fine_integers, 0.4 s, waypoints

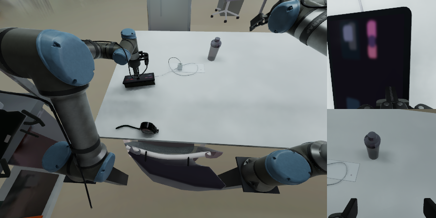R 598 -427 404, 57 3 -82, 11 -99 4, 88. L 579 230 78, 0 0 -100, -98 -17 0, 1. Camera -114 2 760, 54 4 -84, 5 -100 -2
59837,-42737,40397,29894,1895,9393,8759,57863,22996,7828,24055,-20204,-49,55

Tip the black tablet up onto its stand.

59837,-42743,40412,29897,1902,9369,8760,56516,22800,7612,24069,-20201,-26,37
